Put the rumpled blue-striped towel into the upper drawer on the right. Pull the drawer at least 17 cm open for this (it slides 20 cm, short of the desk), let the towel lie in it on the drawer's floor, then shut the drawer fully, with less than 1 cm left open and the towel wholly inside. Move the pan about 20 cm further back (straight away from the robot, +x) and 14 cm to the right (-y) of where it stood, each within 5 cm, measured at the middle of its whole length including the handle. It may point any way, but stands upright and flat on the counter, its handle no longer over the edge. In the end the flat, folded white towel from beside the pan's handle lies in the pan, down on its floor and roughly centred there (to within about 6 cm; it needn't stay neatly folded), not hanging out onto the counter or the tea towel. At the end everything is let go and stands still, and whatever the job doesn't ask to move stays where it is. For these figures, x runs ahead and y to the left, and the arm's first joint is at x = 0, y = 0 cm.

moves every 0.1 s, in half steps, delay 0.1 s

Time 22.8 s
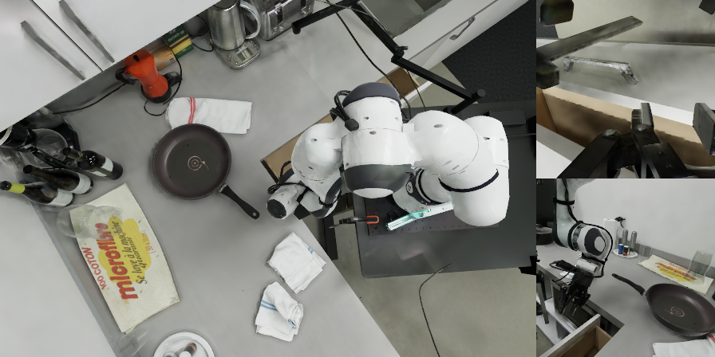C579 R545800306543579543426558466038e553637293

R437362390461498528500
R436364385464494526500
R435372381467492526500
R435378378468490525500
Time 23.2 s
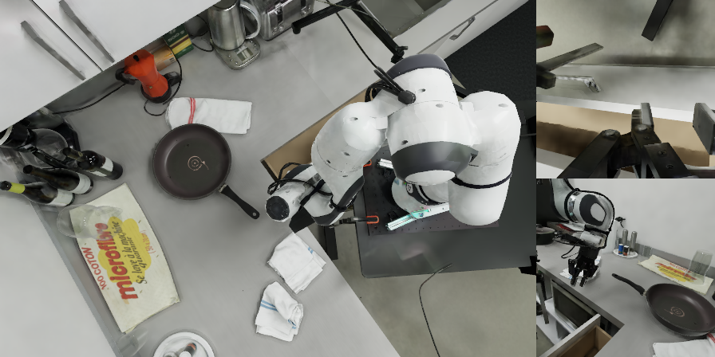C579 R534781287530592526420539455038e566619294

R442398368472484522500
R448416355476480518500
R456444344483476514500
R461466333486472508500
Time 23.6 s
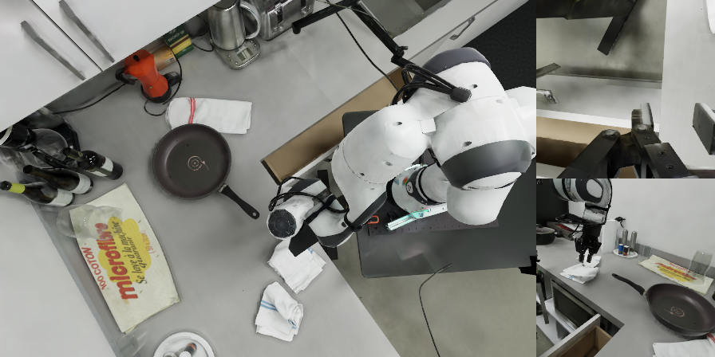C579 R526766265518597515421524443038e576610290

R462484324489470506500
R457492315491468505500
R453500311492470503500
R453506311494470502500
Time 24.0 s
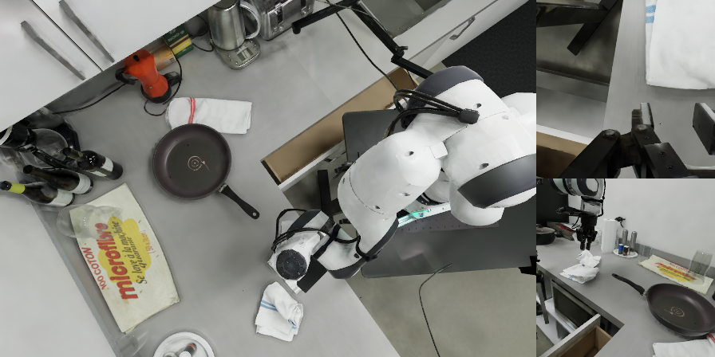C579 R524761238511599511432516429038e576610283

R449510311496472501500
R447514313498472501500
R445516312498472501500
R442516312498472504500
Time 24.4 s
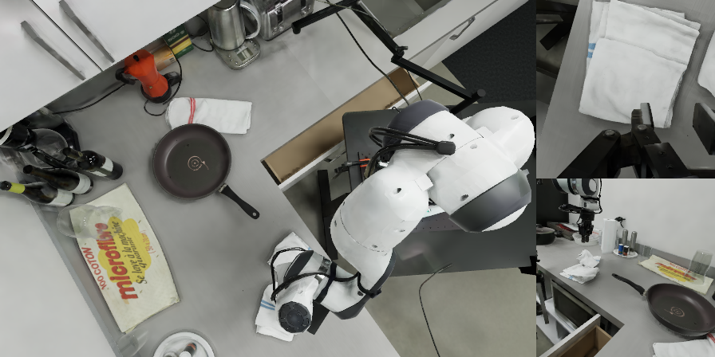C579 R522760210508599509446512416038e570616274

R440518313498472504500e439600413
R441518318498472504500
R443520349500478503500
R442522380501482502500
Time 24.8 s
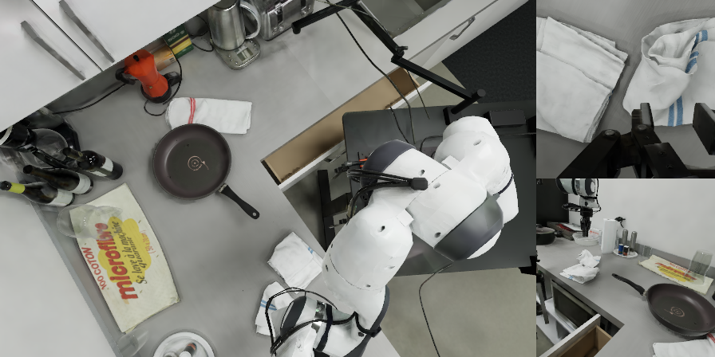C579 R520759185504600507459508409038e565624263

R445526433503490500500
R448526472
R452524497
R458520508506504501500
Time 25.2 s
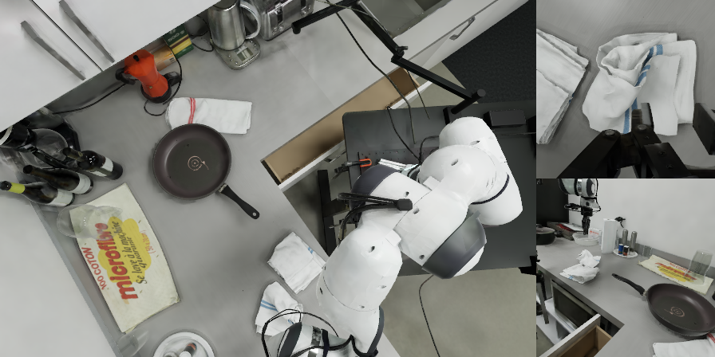C579 R518759169504600506468507406038e562632256

R463516508505504503500
R470512503
R479506499
R488502497
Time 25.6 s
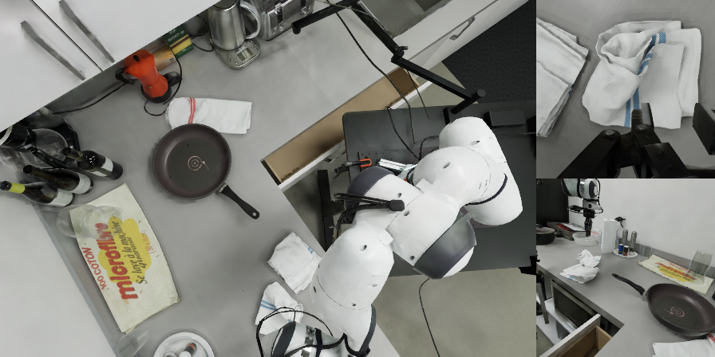C579 R514762170503600508467509406038e560634255

R495498497
R500496497
R503496500
R504498502
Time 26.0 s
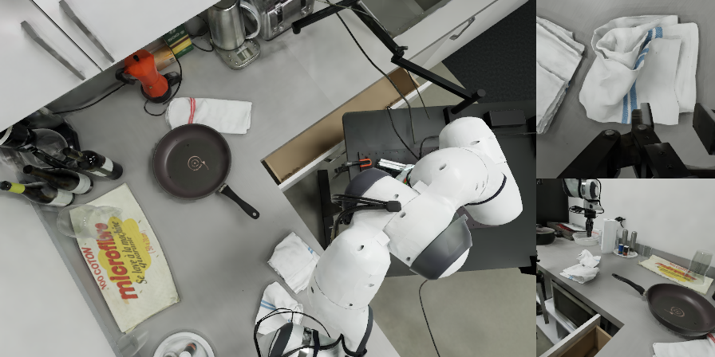C579 R513762170503600508467508406038e560636255

R502498503
R501498504
R501498504
R501498504
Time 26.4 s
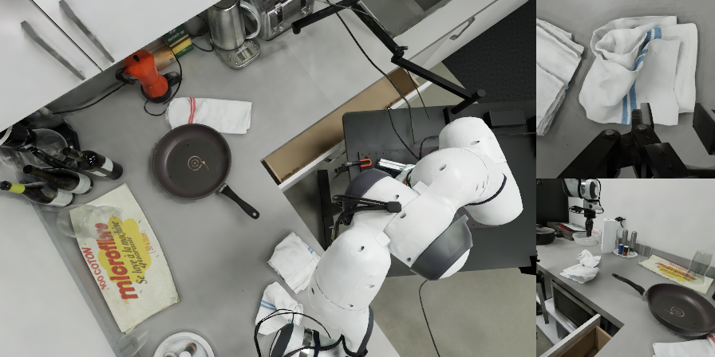C579 R513762169503600508466508406038e560636254

R501498504
R502498503
R493522495506498501500
R486548488508498501500
R475588474512496503500
R464620457515496503500
R458644449517496505500
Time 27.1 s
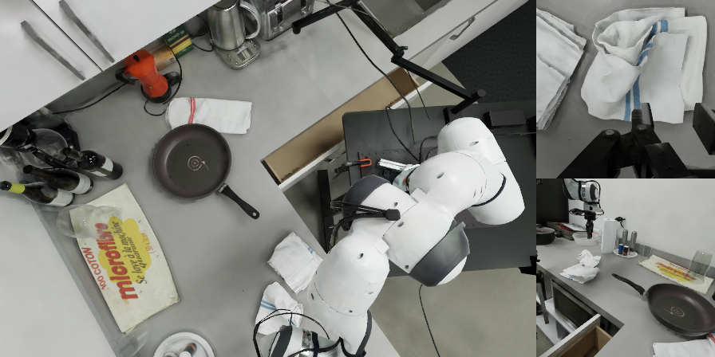C579 R511767170500599513467513406038e560640250

R453656443518496504500
R456652450515498503500
R461642457511498501500
R468622469506498501500
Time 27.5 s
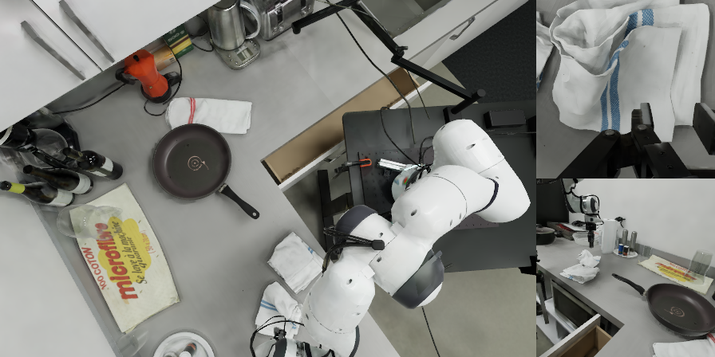C579 R507786164497597523469521407038e560659239

R474604480
R479588489
R483578495
R488556497
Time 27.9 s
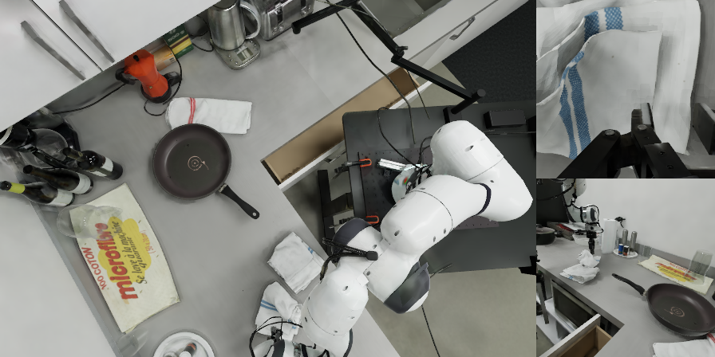C579 R505800161496597524468522408038e562674233

R493538498
R495528497
R497526500
R498526501499496496462
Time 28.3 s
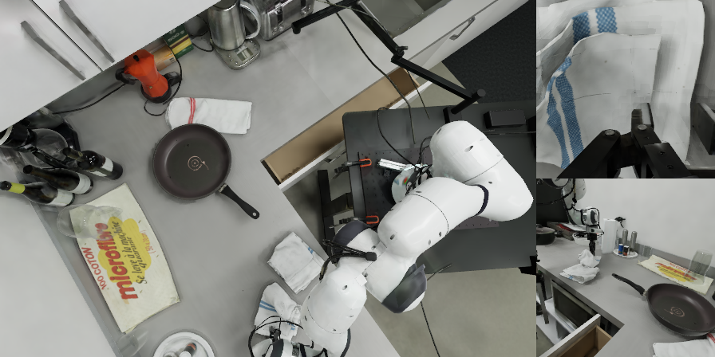C579 R503802161495597525468522408038e563679232

R500526503499496496462
R501524502499498496465
R505522503499500496473
R507518505499500496475
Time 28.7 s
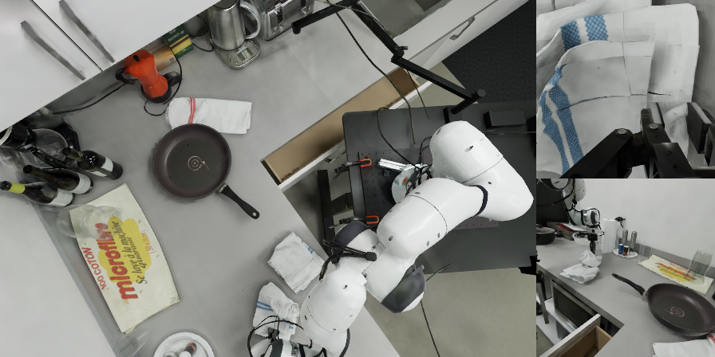C579 R502803160495597525469522407025e563681232

R508516504499500496476
R509516505499500496476
R509516505
R509516505
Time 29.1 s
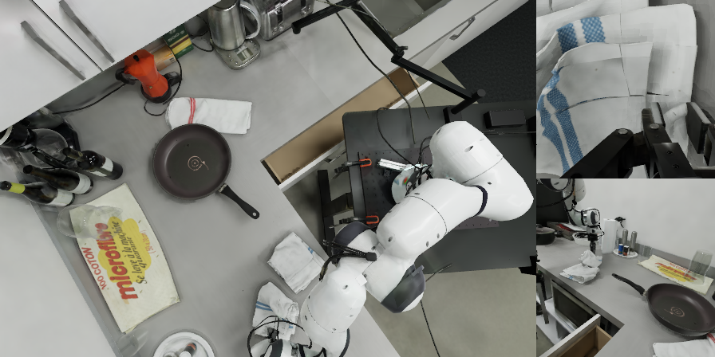C579 R502804160495597525470522407024e563681232

R509516505
R509516505
R509516505
R509516505
R509516505
R509516505
R509516505
R509516505
R509516505
R509516505
R509514505
R509514505
R509514505
R509514505
R509514505
R509500505
R509486505
R515458513
R523432523496500495490
R539392543491500495490
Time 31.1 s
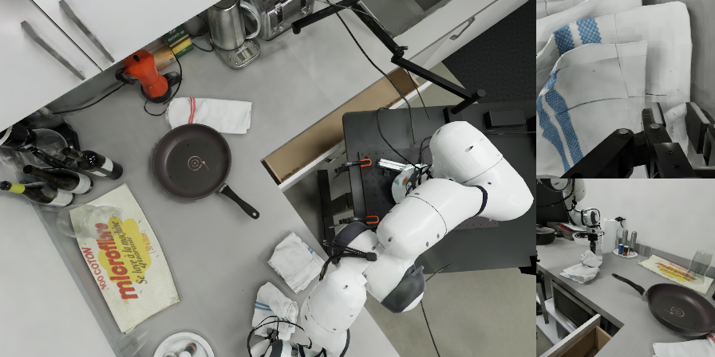C579 R502803160495597525470522407022e563679233

R553356565486500495479
R567332585483502495484
R587322607486500495486
R623336628491498492486
